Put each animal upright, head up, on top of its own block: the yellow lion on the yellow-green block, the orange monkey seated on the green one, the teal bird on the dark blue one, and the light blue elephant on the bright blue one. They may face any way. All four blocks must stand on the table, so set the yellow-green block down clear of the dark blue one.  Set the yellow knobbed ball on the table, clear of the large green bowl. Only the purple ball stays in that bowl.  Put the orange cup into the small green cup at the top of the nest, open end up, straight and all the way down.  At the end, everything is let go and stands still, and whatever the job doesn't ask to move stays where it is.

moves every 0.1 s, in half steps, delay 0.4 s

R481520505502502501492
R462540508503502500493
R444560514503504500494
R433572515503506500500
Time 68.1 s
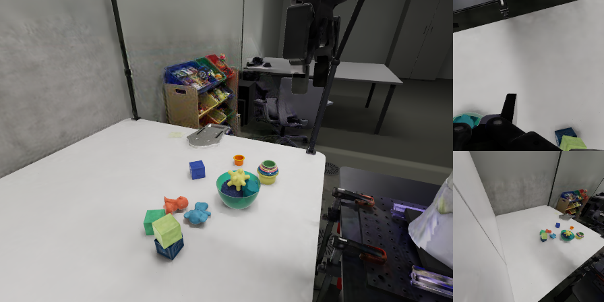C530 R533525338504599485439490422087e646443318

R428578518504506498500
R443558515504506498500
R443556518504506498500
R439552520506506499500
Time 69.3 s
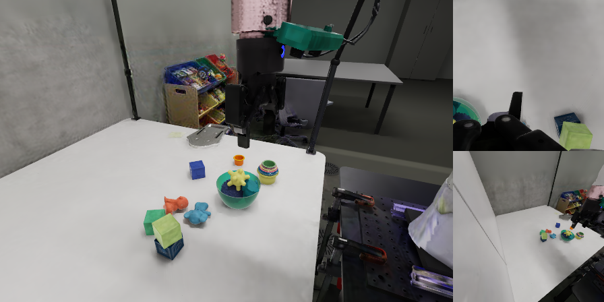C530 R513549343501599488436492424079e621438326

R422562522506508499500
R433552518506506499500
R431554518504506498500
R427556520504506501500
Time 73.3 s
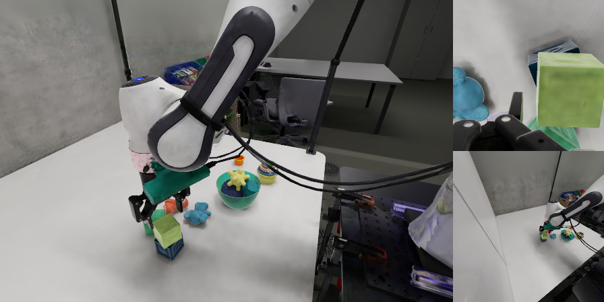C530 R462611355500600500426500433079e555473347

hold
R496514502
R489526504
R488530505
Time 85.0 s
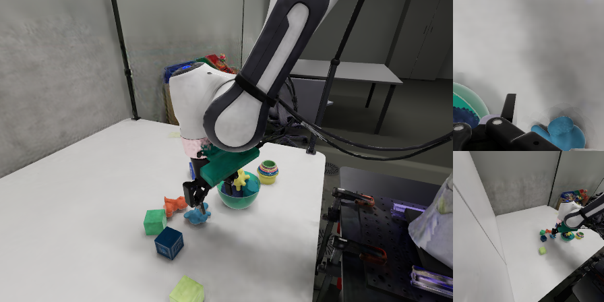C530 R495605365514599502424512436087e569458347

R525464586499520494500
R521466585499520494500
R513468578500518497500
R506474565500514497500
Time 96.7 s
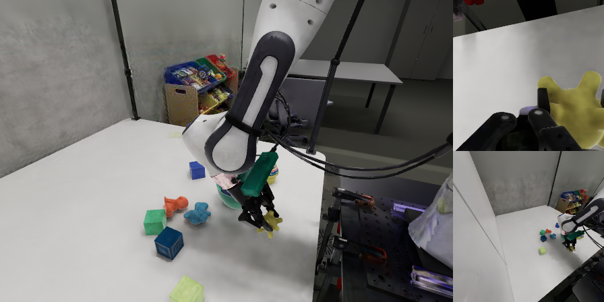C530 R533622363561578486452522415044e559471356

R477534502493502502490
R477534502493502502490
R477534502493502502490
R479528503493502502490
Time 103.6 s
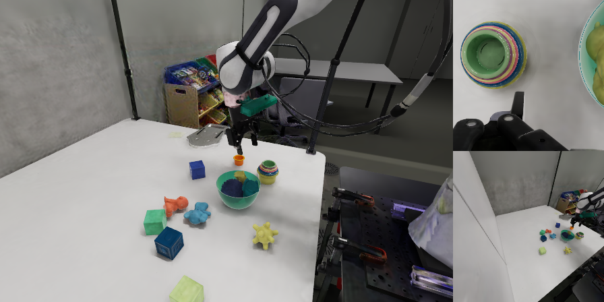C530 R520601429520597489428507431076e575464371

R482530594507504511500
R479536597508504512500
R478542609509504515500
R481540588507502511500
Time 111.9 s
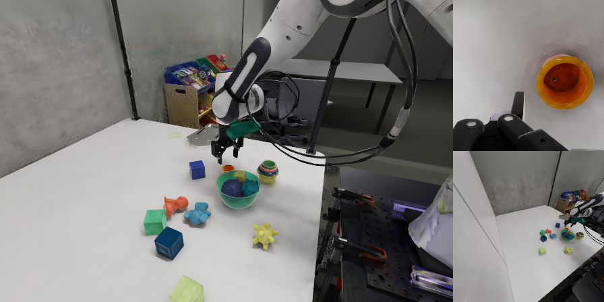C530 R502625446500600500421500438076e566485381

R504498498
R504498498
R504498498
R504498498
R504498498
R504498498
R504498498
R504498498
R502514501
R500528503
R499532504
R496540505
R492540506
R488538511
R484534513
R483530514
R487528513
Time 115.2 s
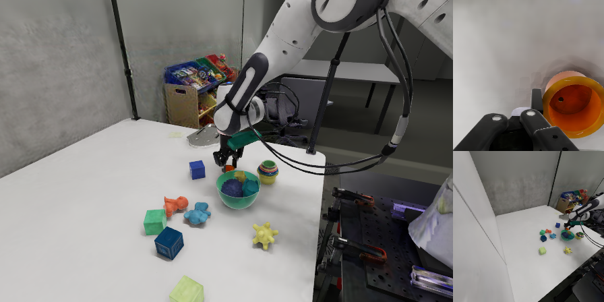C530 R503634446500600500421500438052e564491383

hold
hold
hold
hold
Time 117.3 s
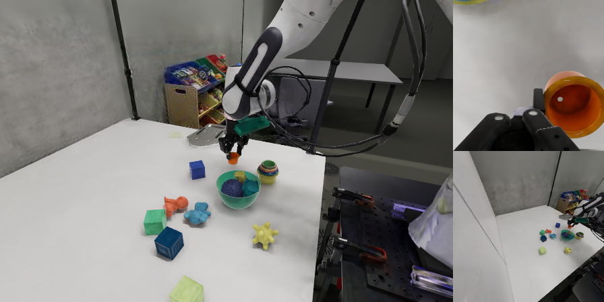C530 R511618445495600505420499440050e571475379

R607450459511496506490
R597452461509496505490
R585456466509496505490
R570462469507496504490
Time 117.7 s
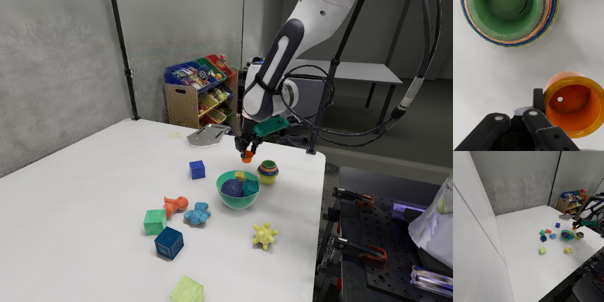C530 R523615443492599510420500440050e577467377

R547468474503496503490
R535484480
R526494485502496501490
R523502488
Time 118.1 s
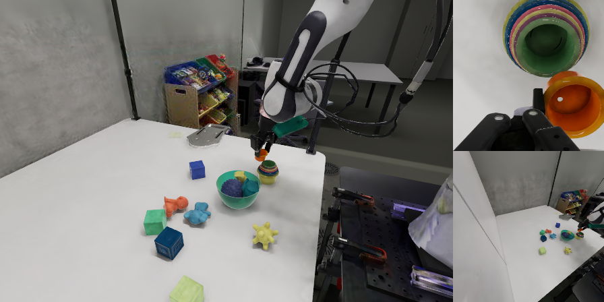C530 R536611439489598515420501440050e583461374

R522506489
R518510491
R512512495
R510516498
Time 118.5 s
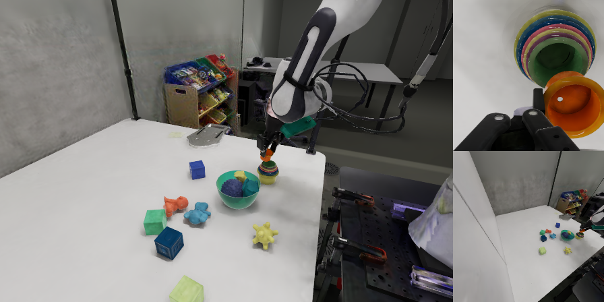C530 R540610437488598516420500440050e586458373

R508514499
R508510499
R507506501
R506502502
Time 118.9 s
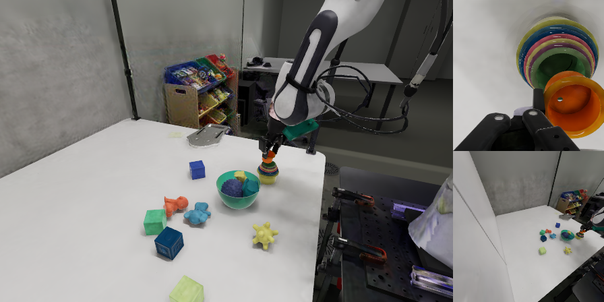C530 R541612436488598516420500440050e586459374

R506500502
R506500502
R504500501
R503500500
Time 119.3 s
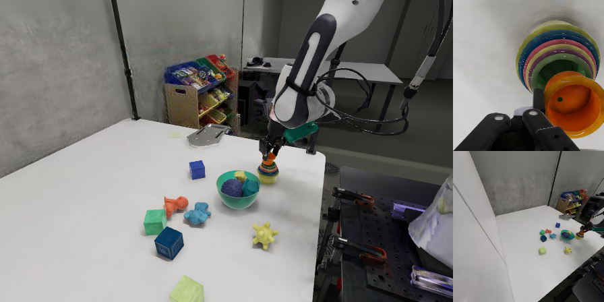C530 R541613436488598516420500440050e586460375

hold
hold
hold
hold
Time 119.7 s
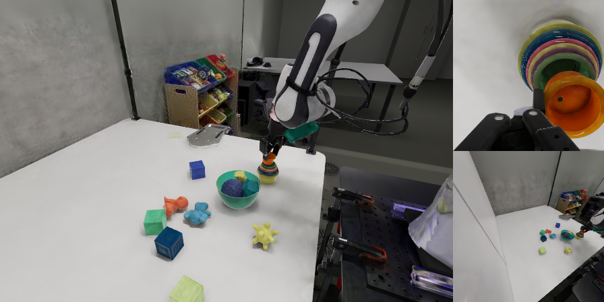C530 R542613436488598516421501439050e586460375

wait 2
R504502501
R507504501
R508508499
R507512498
R505514497
R504516495
R503518497
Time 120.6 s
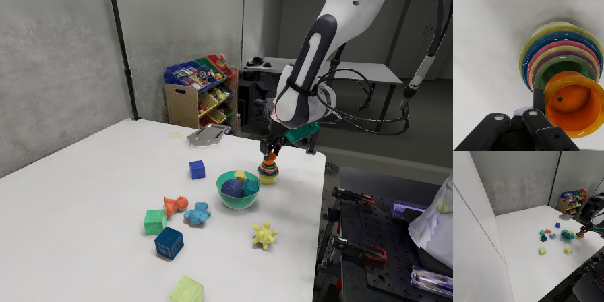C530 R542613436488598516421501438050e586460375

R503518497
R500518500
R499518502
R497512503
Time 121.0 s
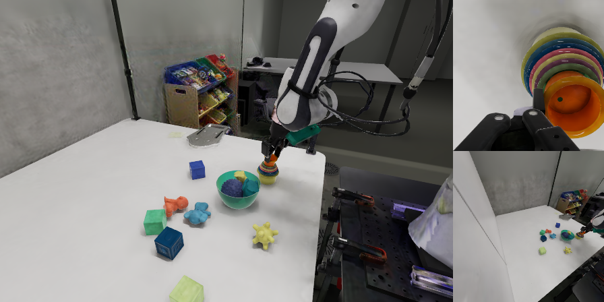C530 R543615435488598516421501439050e586461376

R497508503
R496504505
R496504505
R496502505
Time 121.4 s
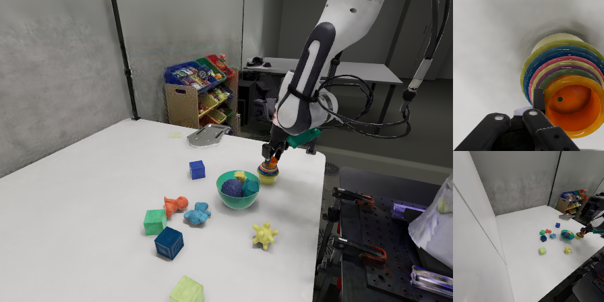C530 R544617435488598516421501438050e585462377

R496502505
R498502506
R498502506
R498502506
R497502503
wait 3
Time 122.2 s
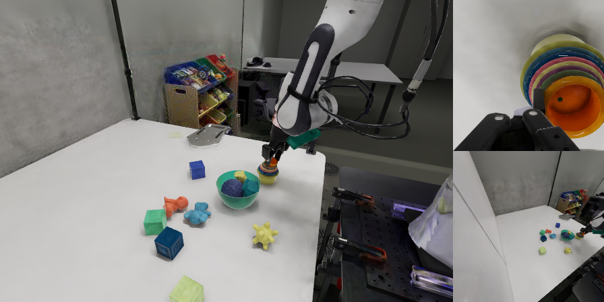C530 R544618435488598517421501439050e585462377

R500500500502500501520
R500500500502500501520
R500500500502500501520
R500500500500500500513
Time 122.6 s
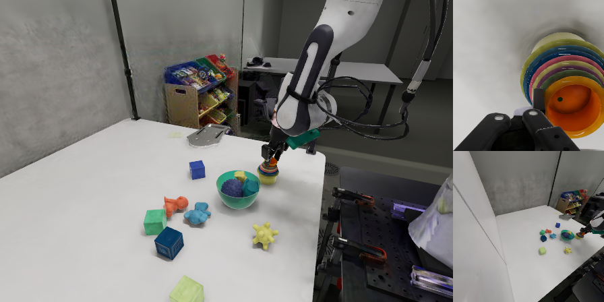C530 R543618435488598517421501439050e584463378

hold
hold
hold
hold
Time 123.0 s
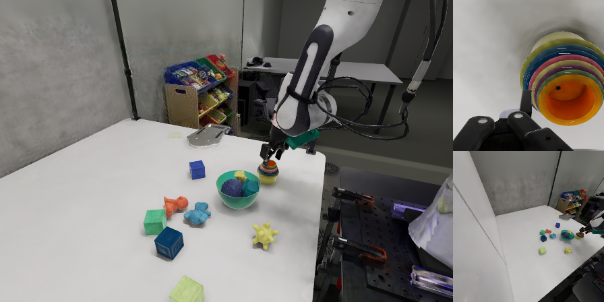C530 R543618435488598517421501439068e584463378

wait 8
R500474500
R500450500
R478434489502490501492
R458422476503478503492
R439438457505468504495
R429456444505462504500
R444476446503466503500
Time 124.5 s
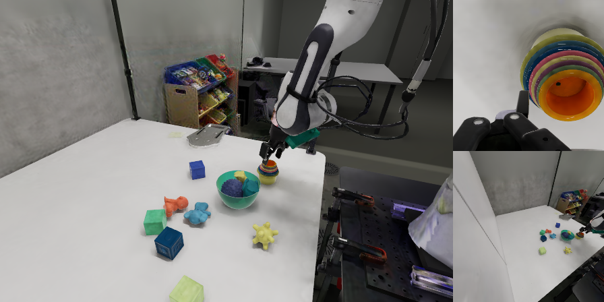C530 R543617436487598517421501438069e585462377

R442486447503464503500
R439490452505460504500
R444492461506464505500
R438494462506464505500
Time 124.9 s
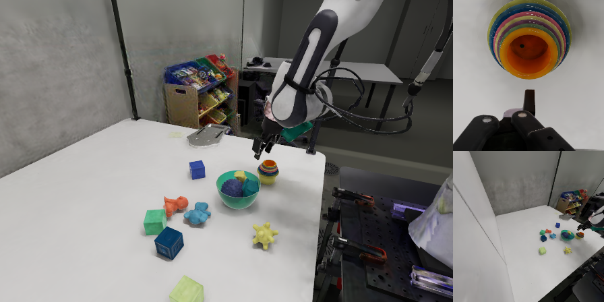C530 R532610433481597518431500428062e586459374

R430498463506462508500
R436502468505466507500
R427504469504464508500
R422506469504460508500
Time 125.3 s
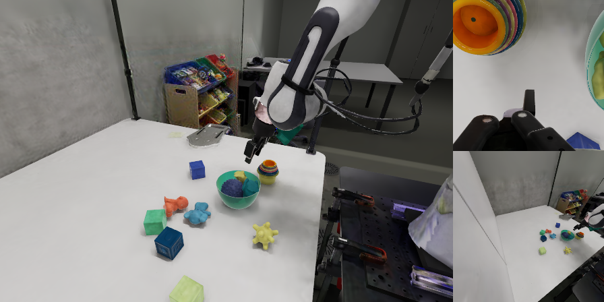C530 R522608425476596515445500416062e586459373

R431506474504464508500
R425508472504464508500
R420508468504462508500
R426508470504466508500
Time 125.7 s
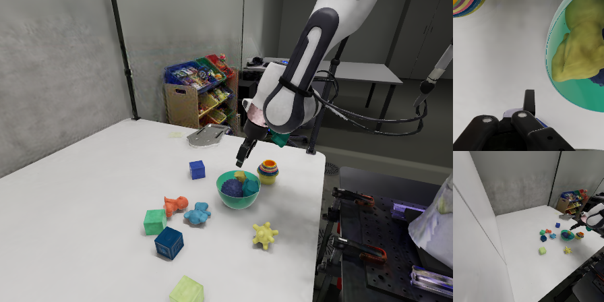C530 R512608419471595512461500408062e585460374

R423510468502464510500
R420512465502460510500
R429512470501464508500
R426516467499464507500
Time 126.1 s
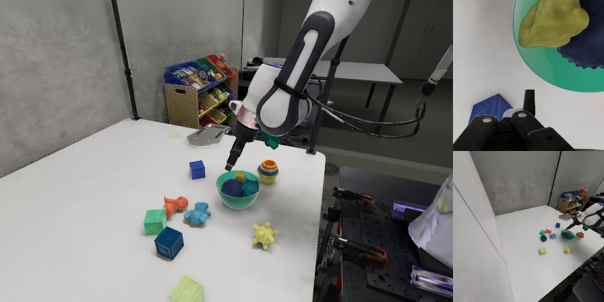C530 R501608414465593508478500402062e585463378

R423520465499460507500
R429520467501464506500
R426532467499464504500
R429542467499464504500
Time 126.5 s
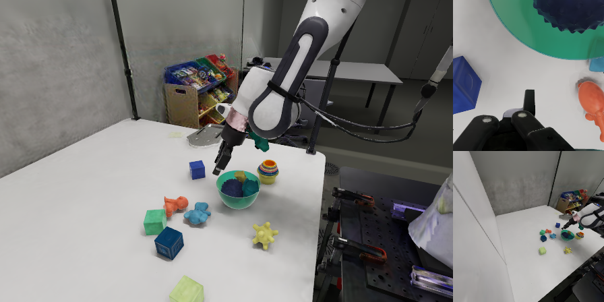C530 R490608408459591502496500400062e584467382

R429546467499466504500
R448540478499474504500
R459544484499482502500
R471544489500488500500
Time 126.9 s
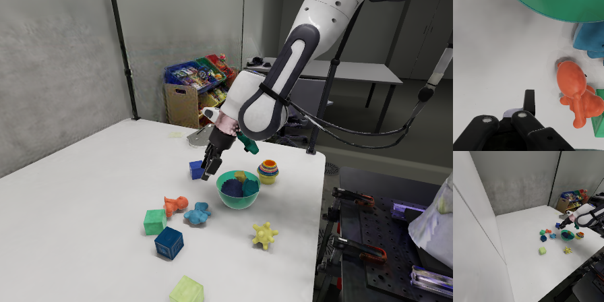C530 R480609403456590495513500401062e582474387

R475544490500490500500
R476542488501492498500
R476538488501492498500
R480532489503492497500
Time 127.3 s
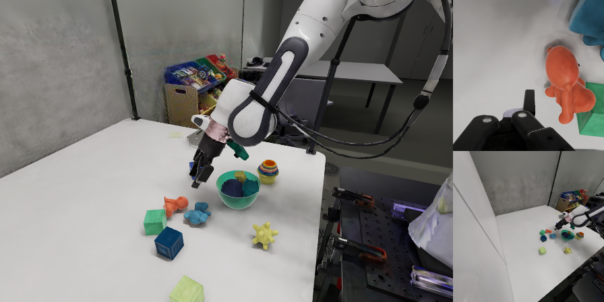C530 R472614400454588489524500403062e580482391

R484530492503494497500
R488530493504494495500
R489530494504494495500
R491530495504496495500
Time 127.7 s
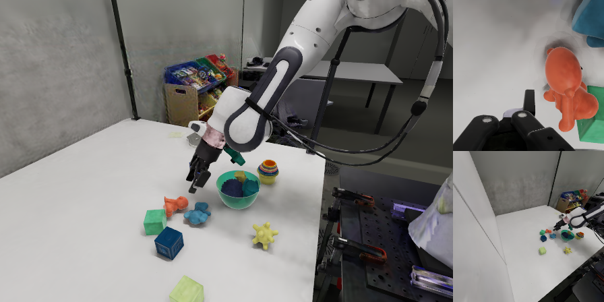C530 R469619399454588487526499403062e578487393

R495526496504496495500
R498522499504496495500
R501518498504496495500
R501514498505496494500
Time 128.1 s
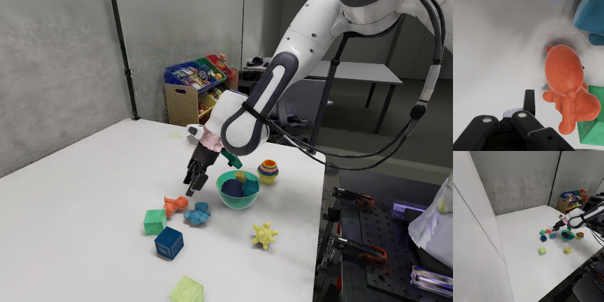C530 R467621398453587486527499404062e577490394

R501514498505494494500
R503514497505494494500
R503510497504496495500
R501506498
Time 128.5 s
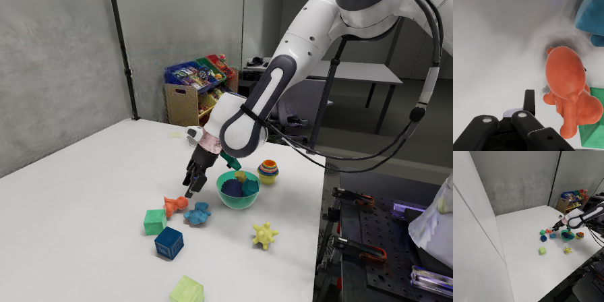C530 R466622398453587486526498404062e576491394

hold
hold
hold
hold
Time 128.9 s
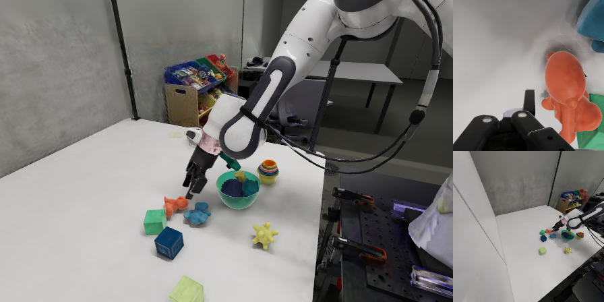C530 R467624397455588486529500404062e575491393

hold
hold
R489512501
R476526504
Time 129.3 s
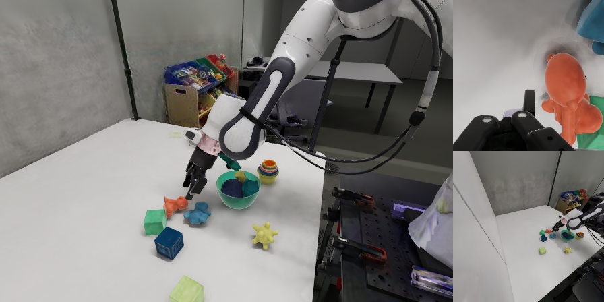C530 R467624398456589487529500404062e575491393

R467540502
R464550499
R470544496
R474542497
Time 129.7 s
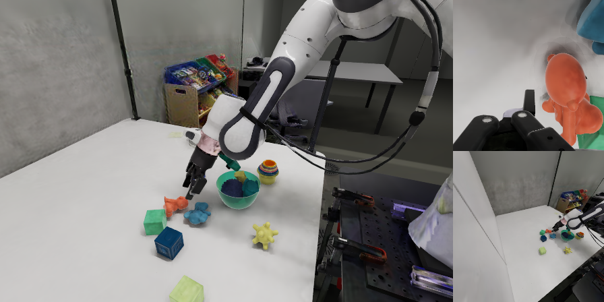C530 R466624398456589487529500404062e574492393

R477534499
R479530501
R482526500
R484520500
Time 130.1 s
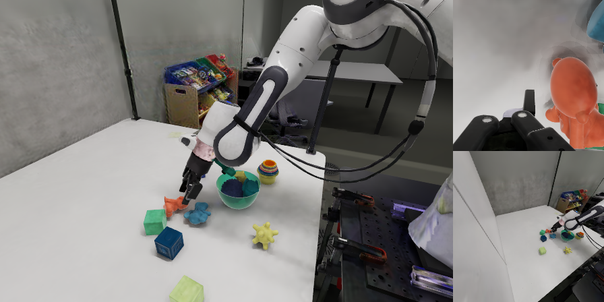C530 R463630397456589487529500404062e571497392

R490518497
R494518495
R496518492
R496516492
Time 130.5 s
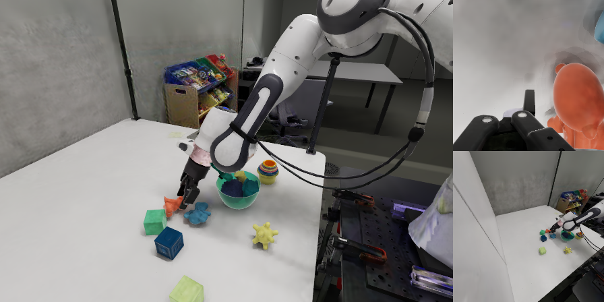C530 R461634397456589486529500404062e569501392

R494512495
R493506499
R493504502
R493502502
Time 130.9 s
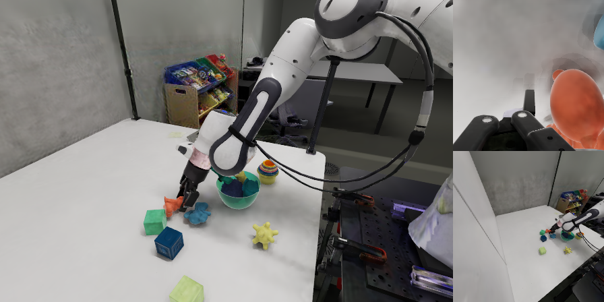C530 R461636396457589486529499404062e568502392

R493502502
R494502501
R496502499500502503460
R497502500500502503460
R499500502500500500460
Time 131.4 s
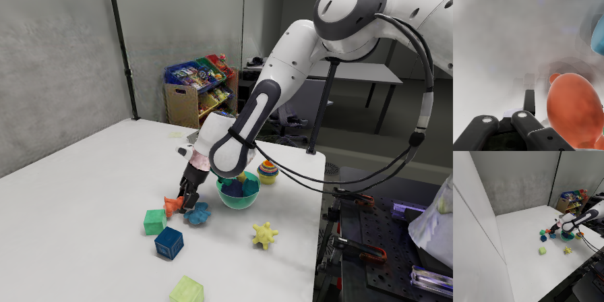C530 R460637395457589486529499404062e567503391

R500498500500500500460
R500498500500500500461
R500498500500500500469
R500498500500500500469
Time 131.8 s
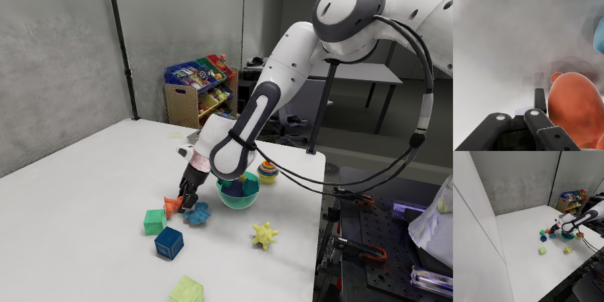C530 R460637395455589487529500404039e567504391

R500498500500500500469
hold
hold
hold
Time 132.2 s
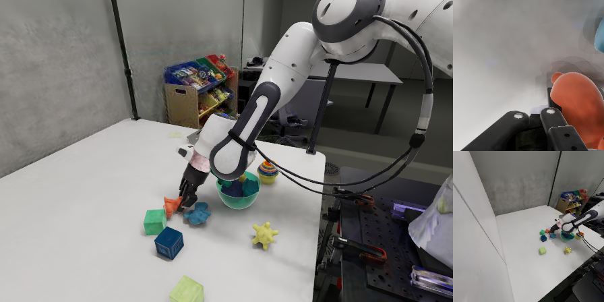C530 R460637395455588487528500404030e567503391

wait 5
R501472498
R501446498
R503414497501498496490
R506390492502494491490
R512392482506486477490
R518400476511480462490
R520424473517476454490
R513442475521474453490
R508460484525474454490
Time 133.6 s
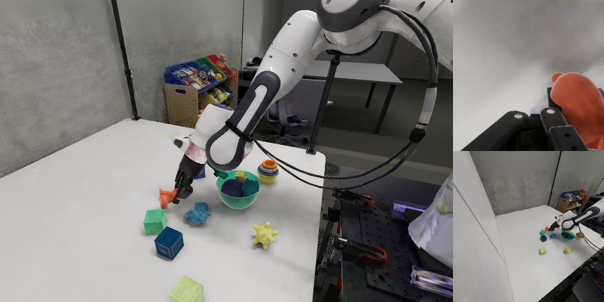C530 R456628396455589488530502405030e567498389

R505474491528474453490
R503482500531474456490
R503486505533474457490
R501488508536474460490
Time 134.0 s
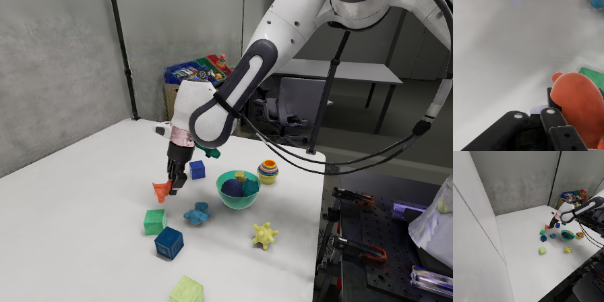C530 R456616391474596490543502410030e565486381

R500490510539472459490
R495492512540474461490
R493496512539474462490
R490502512541474463490
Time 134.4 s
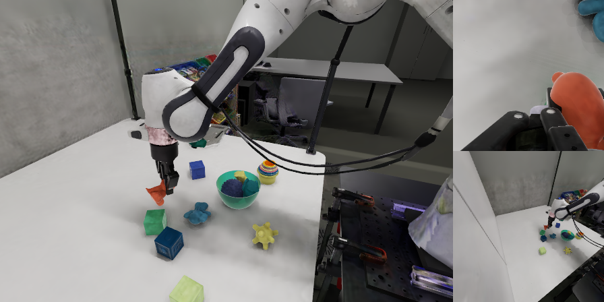C530 R455612387496600501556503417030e557484370

R490504515541474466490
R489504517542472468490
R489504517544472469490
R488500518544470469490
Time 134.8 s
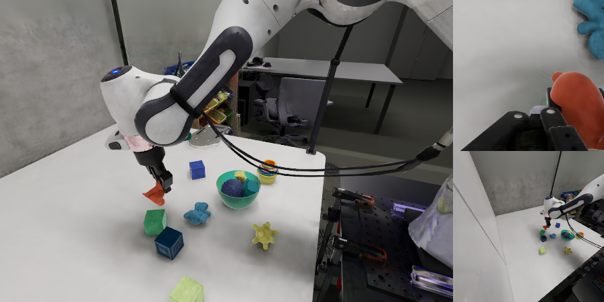C530 R454608384512597519569506428030e551486360

R486500517545470470490
R485498518547470471490
R485498518549472473490
R486500517549472475490
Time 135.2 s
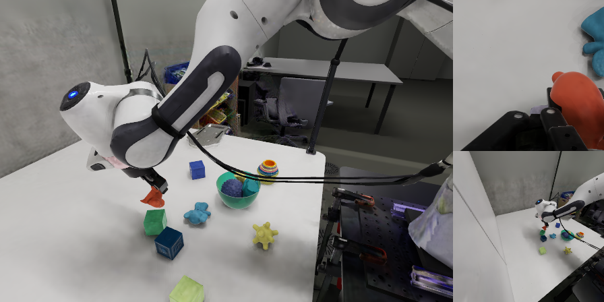C530 R452606381522587543580509441030e545493348

R486502517550472477490
R486504517552472478490
R486506517551472480490
R488514518548474483490
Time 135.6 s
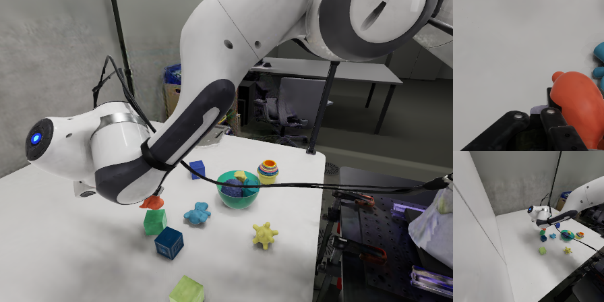C530 R449604379523572565589511456030e541500338

R489520520543478486490
R492522522537484489490
R495520525528490492490
R497518526525494495490
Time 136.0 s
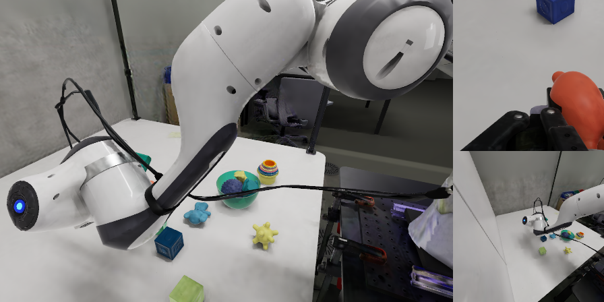C530 R447604377518556581595512471030e539506329

R497518526521494497490
R497520526523494498490
R499522523520494498490
R502518523517498498490
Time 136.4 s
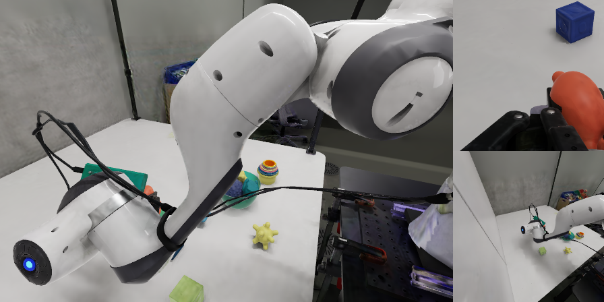C530 R446607376512542590598510482030e539513324

R505514522513500500490
R505508525510502500490
R505506525508502499490
R507504526508502499490
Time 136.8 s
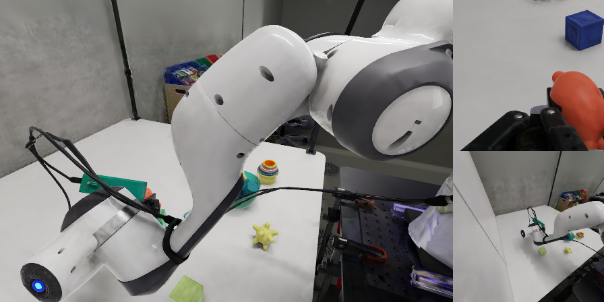C530 R445609376508536593599510487030e539517322

R507506526508502499490
R506510524506502499490
R504510517
R502506510
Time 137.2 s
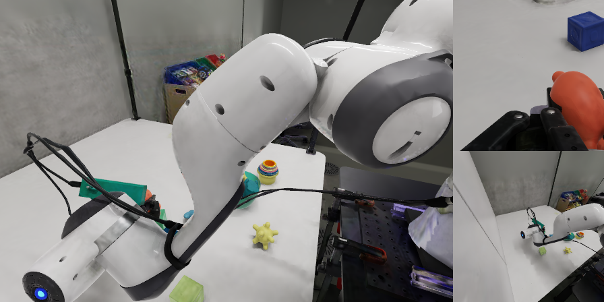C530 R444609376508534594599510488030e539519321

hold
hold
R499498494
R501500496
